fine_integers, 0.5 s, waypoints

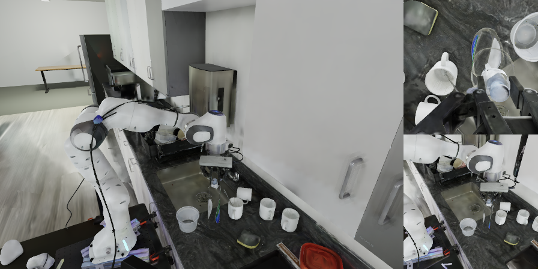R 440 -157 412, 1 0 -100, -81 59 -1, 30. Camera -8 -901 1054, 41 81 -42, 89 -46 0
44011,-15725,41196,-14285,27919,-96,3008

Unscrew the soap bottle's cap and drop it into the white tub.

43808,-15754,40994,-18735,25187,13,0
